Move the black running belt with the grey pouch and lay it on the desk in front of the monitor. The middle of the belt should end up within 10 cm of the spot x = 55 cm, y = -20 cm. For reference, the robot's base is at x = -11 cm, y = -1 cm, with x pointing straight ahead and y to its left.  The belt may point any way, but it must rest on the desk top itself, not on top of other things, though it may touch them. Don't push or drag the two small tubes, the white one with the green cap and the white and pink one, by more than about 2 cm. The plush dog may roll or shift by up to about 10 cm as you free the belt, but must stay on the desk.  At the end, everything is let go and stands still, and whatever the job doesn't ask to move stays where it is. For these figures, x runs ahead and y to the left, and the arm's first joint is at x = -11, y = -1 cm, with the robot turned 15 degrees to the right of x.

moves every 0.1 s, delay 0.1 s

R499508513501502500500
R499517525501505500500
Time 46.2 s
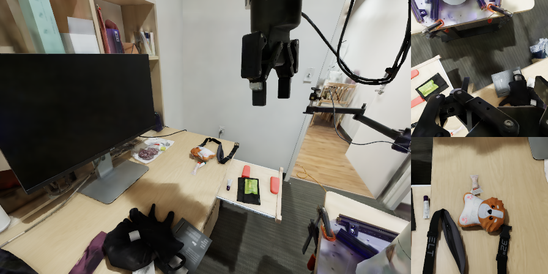C528 R536527322515597483427499432087e628454274

R499518527501505500500
R500523535502506500500
R500525539503507500500
R500527543503507500500
R501522534503506500500
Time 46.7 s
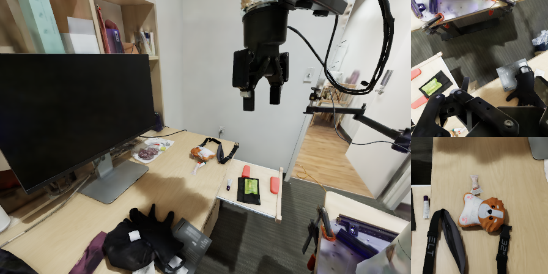C528 R535534334513598483422499438087e624452277

R501522535503506500500
R500523537503506500500
R501525541503507501500
R501520533503506500500
R502522535503506500500
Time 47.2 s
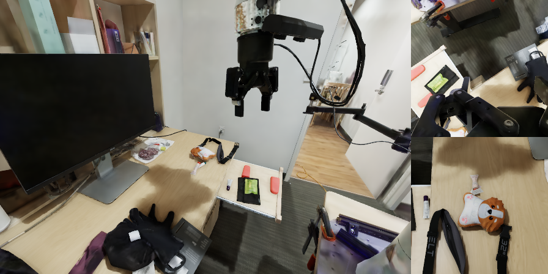C528 R534542347510598484417500445087e618451282

R501523537503506500500
R500525542504507500500
R501520534503506500500
R500520535503507499500
R499520538503507499500
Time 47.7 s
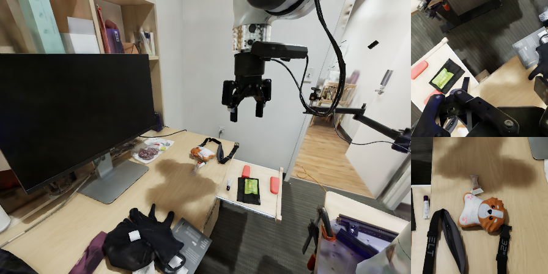C528 R535550358508599485413500451087e612451287

R498521544504508499500
R498517536503507499500
R498519538503507499500
R497520540503508499500
R497522545503509499500
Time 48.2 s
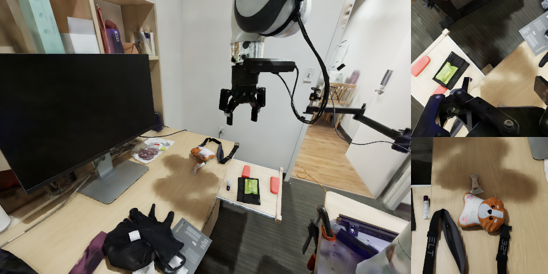C528 R534558370506599487409500458087e606451294

R498517537503507499500
R498519538503507499500
R498520540503508499500
R498522544503509499500
R498518537503507499500
